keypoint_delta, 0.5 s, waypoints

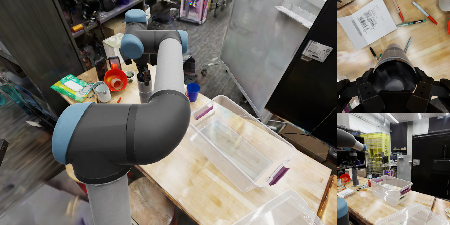R -119 586 688, 0 100 0, -42 0 91, 66. Camera 848, 0 77 63, 100 0 0

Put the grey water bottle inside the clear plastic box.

R653400458473501532528501467
